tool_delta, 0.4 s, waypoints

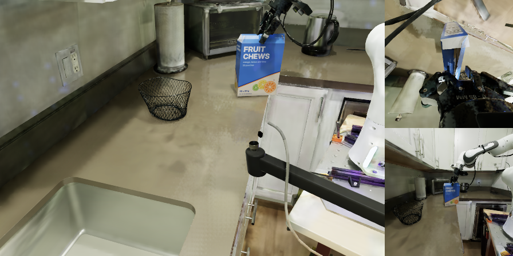R 262 309 1179, -41 91 -1, 3 0 -100, 52. Camera 540, 0 52 86, 100 0 0

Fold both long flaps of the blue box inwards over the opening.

R504506508500500501501
